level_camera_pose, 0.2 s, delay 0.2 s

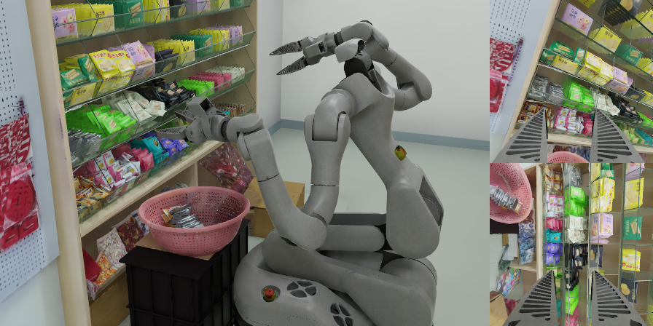R 119 371 2103, -86 39 32, -36 -92 14, 67. L -227 473 1645, -75 12 65, 56 -41 72, 83. Base. Camera 858, 0 34 94, 100 0 0
R530593776414539532464408514067 L443618661425512565556459572083 B500500500

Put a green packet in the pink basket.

L444616669428510568560460569084
